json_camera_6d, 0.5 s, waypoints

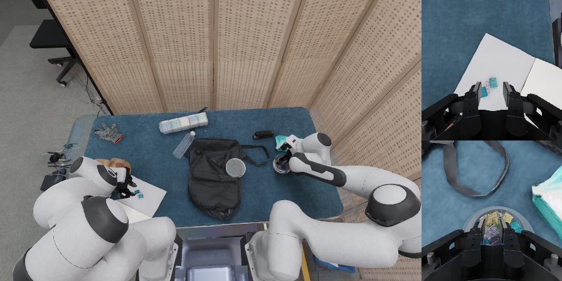R 388 113 1220, -28 36 89, 70 -56 45, 24. L -381 239 1074, 34 46 82, 5 86 -51, 34. Camera 1160, 0 -51 -86
{"right": {"position": [0.388, 0.113, 1.220], "rotation": [-0.661, -0.744, 0.094, 0.696, -0.561, 0.448], "gripper": 0.024}, "left": {"position": [-0.381, 0.239, 1.074], "rotation": [0.937, -0.218, -0.271, 0.053, 0.860, -0.507], "gripper": 0.034}}

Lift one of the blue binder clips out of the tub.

{"right": {"position": [0.390, 0.112, 1.214], "rotation": [-0.659, -0.745, 0.100, 0.700, -0.559, 0.445], "gripper": 0.023}, "left": {"position": [-0.380, 0.239, 1.075], "rotation": [0.937, -0.219, -0.272, 0.053, 0.858, -0.510], "gripper": 0.034}}
